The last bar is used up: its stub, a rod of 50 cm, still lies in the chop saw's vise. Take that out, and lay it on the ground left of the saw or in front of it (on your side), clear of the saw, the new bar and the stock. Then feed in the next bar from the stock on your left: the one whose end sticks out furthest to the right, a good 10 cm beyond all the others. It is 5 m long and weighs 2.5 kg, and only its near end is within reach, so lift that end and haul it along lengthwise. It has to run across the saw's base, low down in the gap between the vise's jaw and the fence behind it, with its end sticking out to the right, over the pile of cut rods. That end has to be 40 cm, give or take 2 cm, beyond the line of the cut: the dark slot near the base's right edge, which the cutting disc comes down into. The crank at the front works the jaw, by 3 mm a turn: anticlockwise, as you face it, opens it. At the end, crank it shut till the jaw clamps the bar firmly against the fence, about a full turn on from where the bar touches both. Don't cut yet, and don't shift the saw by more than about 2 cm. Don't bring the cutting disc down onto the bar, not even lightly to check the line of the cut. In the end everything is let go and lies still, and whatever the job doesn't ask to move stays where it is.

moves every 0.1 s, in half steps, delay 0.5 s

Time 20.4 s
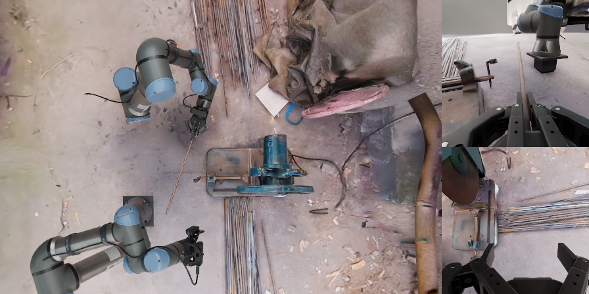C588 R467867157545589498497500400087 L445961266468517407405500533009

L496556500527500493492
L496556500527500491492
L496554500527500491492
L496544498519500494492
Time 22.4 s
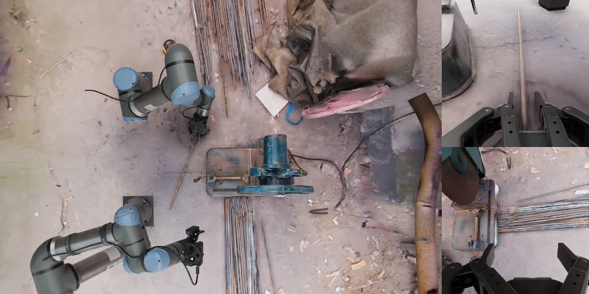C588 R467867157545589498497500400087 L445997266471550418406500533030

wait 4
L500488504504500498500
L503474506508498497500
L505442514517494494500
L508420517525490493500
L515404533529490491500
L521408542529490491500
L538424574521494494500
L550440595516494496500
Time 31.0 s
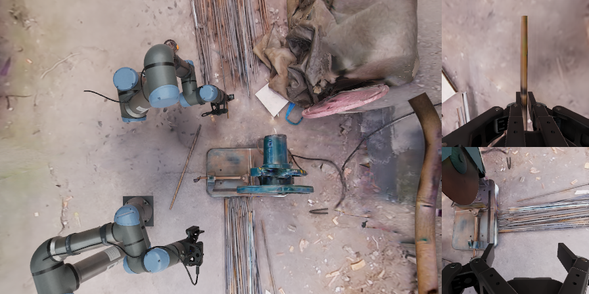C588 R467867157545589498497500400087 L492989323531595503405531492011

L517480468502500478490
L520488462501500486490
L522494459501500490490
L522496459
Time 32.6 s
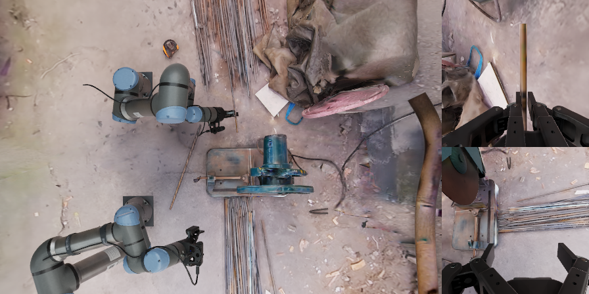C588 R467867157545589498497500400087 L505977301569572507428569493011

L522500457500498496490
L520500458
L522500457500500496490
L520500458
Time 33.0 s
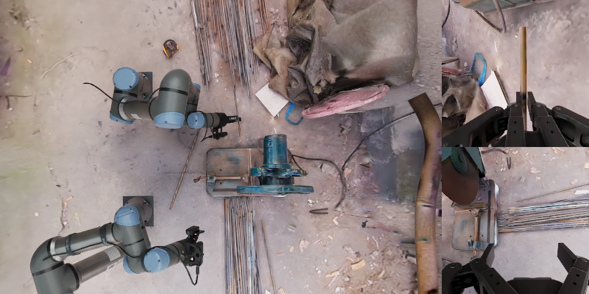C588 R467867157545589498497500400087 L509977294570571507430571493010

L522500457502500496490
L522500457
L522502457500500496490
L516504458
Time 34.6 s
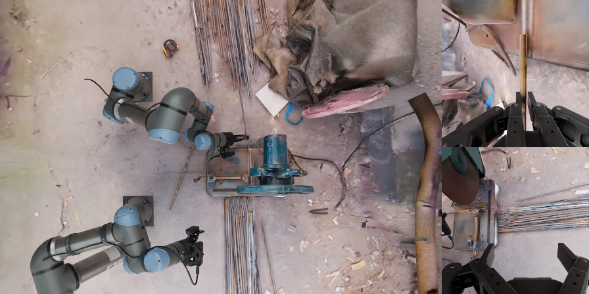C588 R467867157545589498497500400087 L519979270574567509433574492011

hold
hold
hold
hold
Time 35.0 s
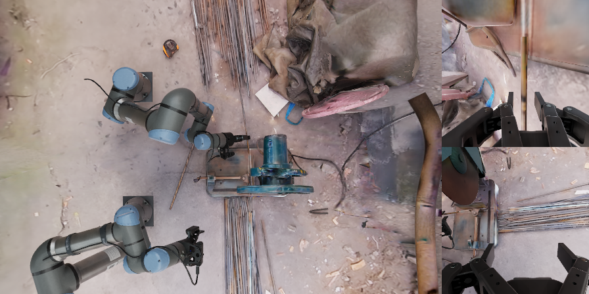C588 R467867157545589498497500400087 L518979270574567508433574492032

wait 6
L490492499
L480482498
L456462501
L440446504
L439452547501500506500
L451466588499500510500
L465484630498500516500
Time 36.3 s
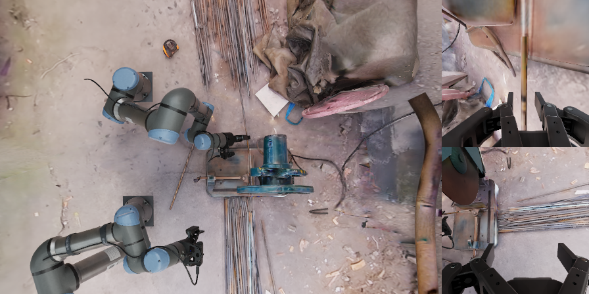C588 R467867157545589498497500400087 L518978270574567508433574492032

L470488638497500514500
L475492645498498516500
L475494645498498516500
L479496645497500514500
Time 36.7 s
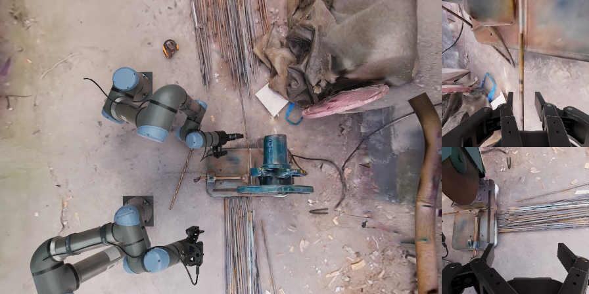C588 R467867157545589498497500400087 L508971274572568509432573492032

L481500645499500514500
L485502646499500512500
L487502648499500512500
L489504648497500510500
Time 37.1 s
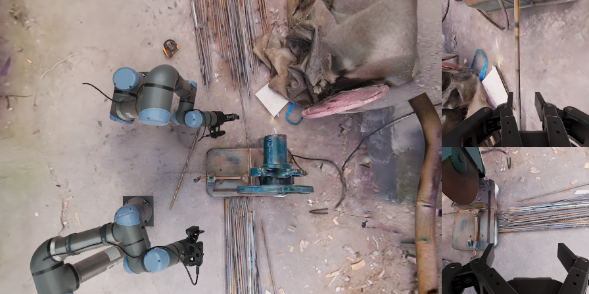C588 R467867157545589498497500400087 L503969299565575508425566491032

L489504648499500512500
L489504648499500512500
L489504646499500510500
L491504646497500510500
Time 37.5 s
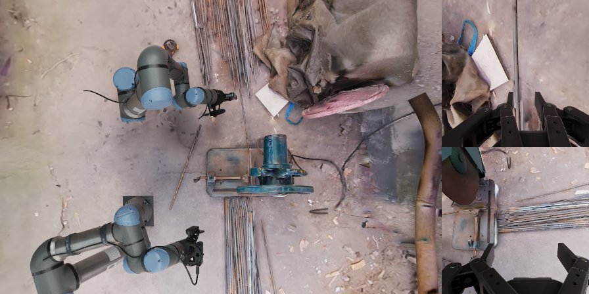C588 R467867157545589498497500400087 L500969326558581508420559490032

L491504646497500510500
L491504648499500510500
L489504648499500510500
L491504648499500510500
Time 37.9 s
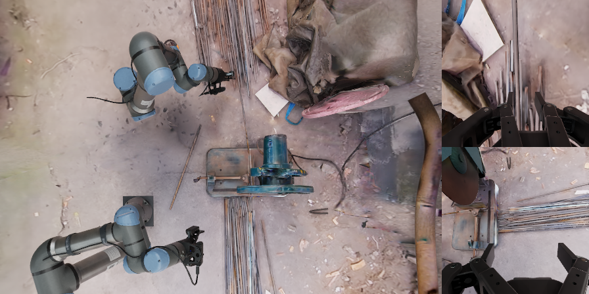C588 R467867157545589498497500400087 L498970352552585507415552489032

L491504648499500512500
L491506646499500512500
L489506646499500512500
L490506632499500510500
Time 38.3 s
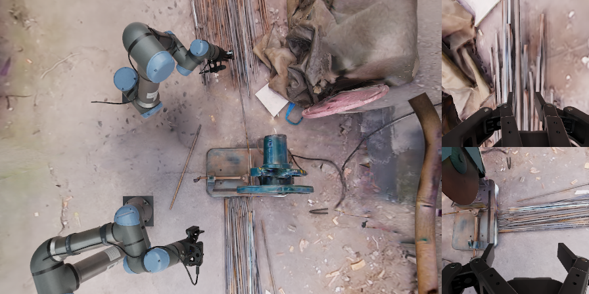C588 R467867157545589498497500400087 L496971379546589506412546488032

L492506615499500508500
L494504579499500506500
L496504555
L498502522
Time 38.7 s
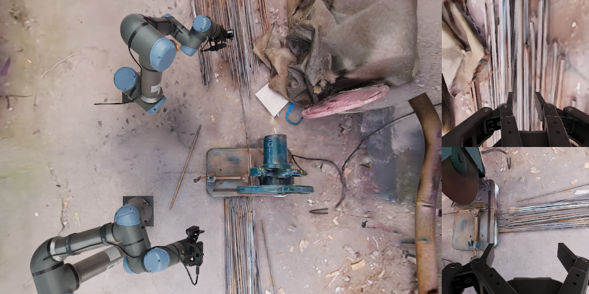C588 R467867157545589498497500400087 L495972405539592505409540488032

L499502510
hold
hold
L504508498
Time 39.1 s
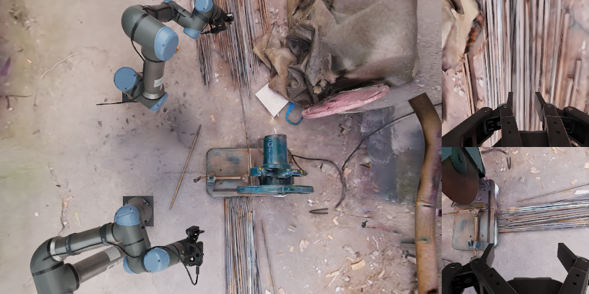C588 R467867157545589498497500400087 L493972425535594505407535487032

L506516499
L514538499
L520554502
L522560500
L520554500
L516542500
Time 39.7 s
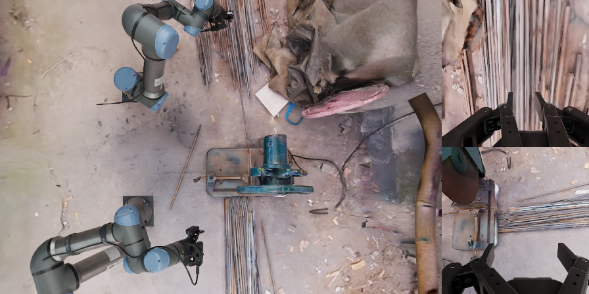C588 R467867157545589498497500400087 L493973427534594505407535487032

L514536501
L510526501
L508522501
L504512502
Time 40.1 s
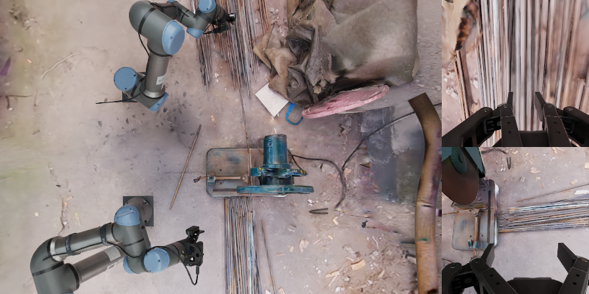C588 R467867157545589498497500400087 L496982427535594505407535488032

L502506502
L502500500500500500468
L502500500500500500468
L502500500500500500468
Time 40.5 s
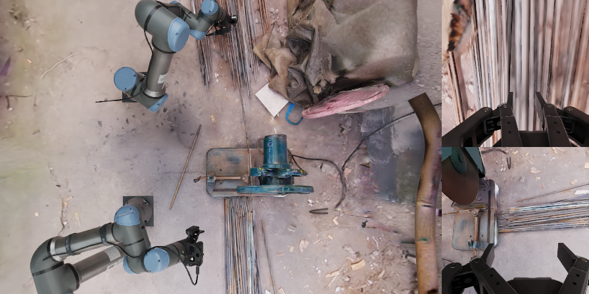C588 R467867157545589498497500400087 L499988427534594505407535488032

L500500500500500502483
L500500500500500500492
L500500500500500500491
L500500500500500500491
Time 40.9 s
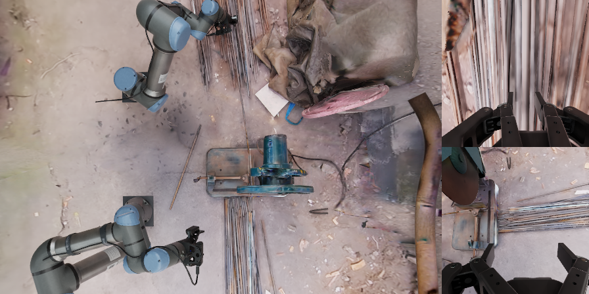C588 R467867157545589498497500400087 L499989427534594505407535488024

hold
hold
hold
hold
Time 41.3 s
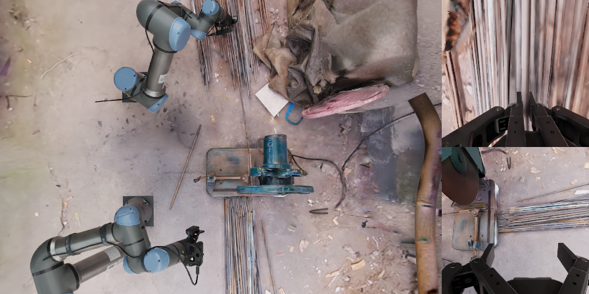C588 R467867157545589498497500400087 L499990427534594505407534487009

hold
hold
hold
hold
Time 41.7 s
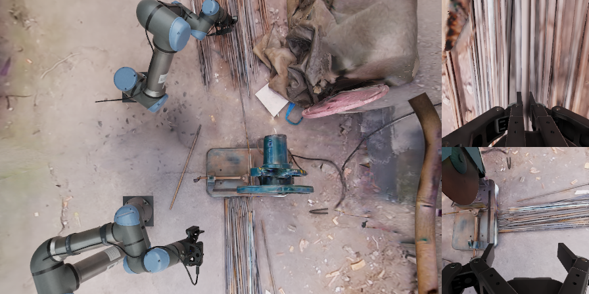C588 R467867157545589498497500400087 L499990427534594505407534487009

L500498500500500498491
L502496500502500496491
L502494500501500490491
L502490498503500486491
L502486498502500480491
L502482498503500476491
L504480498503500470491
L504476496505500467491
L504474496504502465491
L504474496506502463491
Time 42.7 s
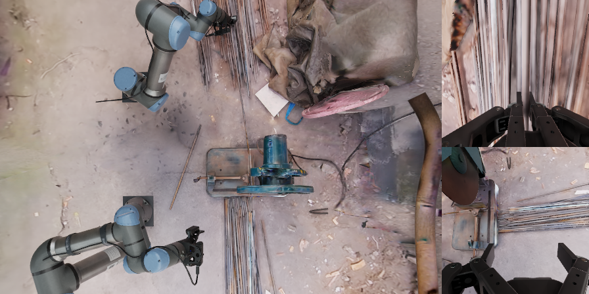C588 R467867157545589498497500400087 L499989427539592505409540488009

L503474490504502465491
L502472484505500469491
L501472476501500476491
L499472474502500480491
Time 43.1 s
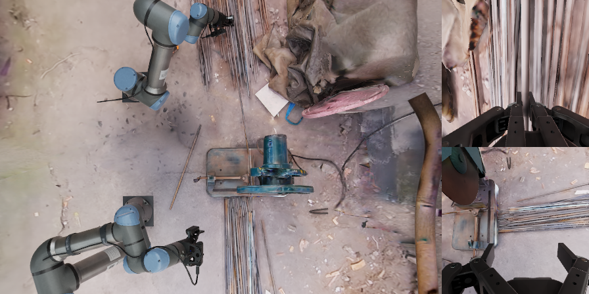C588 R467867157545589498497500400087 L499985426555583508418556488009

L499472474502500480492
L499472474504500479492
L499474472502500480492
L499474470502502482492
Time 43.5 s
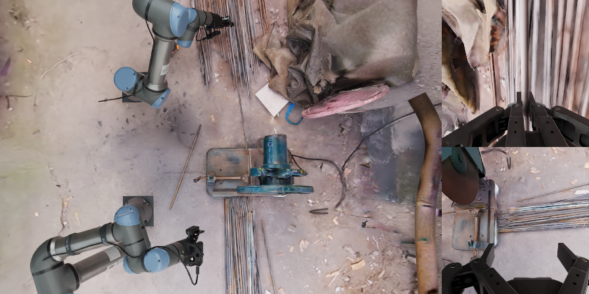C588 R467867157545589498497500400087 L500981425571570510430571491009

L499476468502502484492
L501478468503500486492
L502482464501500488492
L504484461501500490492
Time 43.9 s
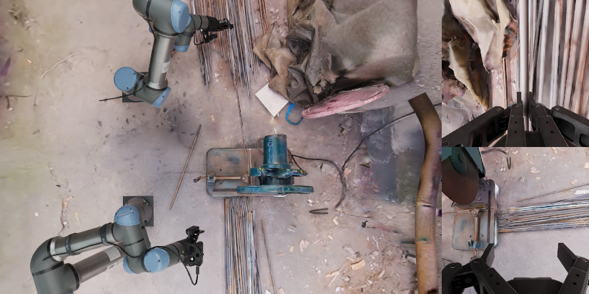C588 R467867157545589498497500400087 L499976420579561511440579492009

L505488455501502494492
L507490453
L507494453
L505494453
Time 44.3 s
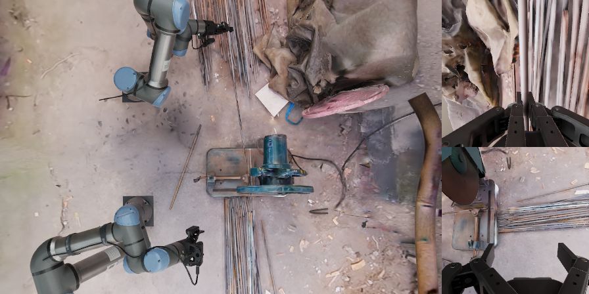C588 R467867157545589498497500400087 L499973415584553512448585493009

L505496453
L505494453
L507496455
L507494453
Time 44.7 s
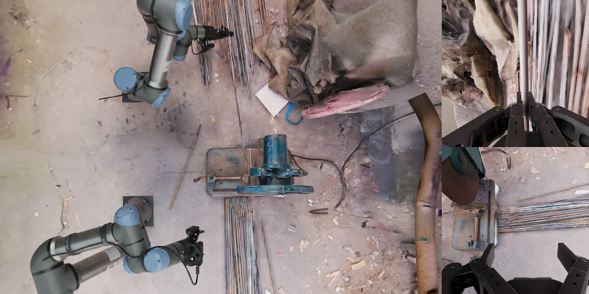C588 R467867157545589498497500400087 L500971408586550512450586493009

L507496453
L505494453
L505496453500500498492
L505494453
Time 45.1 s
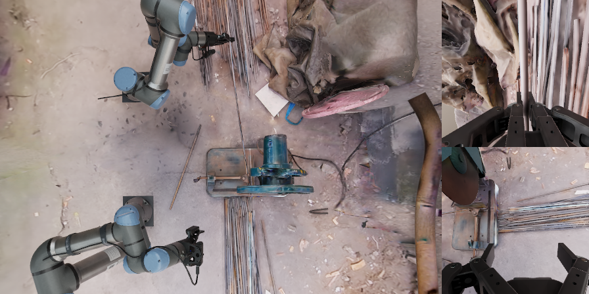C588 R467867157545589498497500400087 L501971400586550512450586493009

L507496453
L507494453
L507496453
L505494453
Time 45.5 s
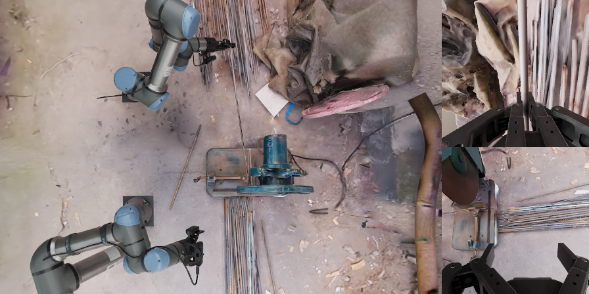C588 R467867157545589498497500400087 L502970392586550512450586493009

L505494453
L505494453
L507494453500502498492
L505496453
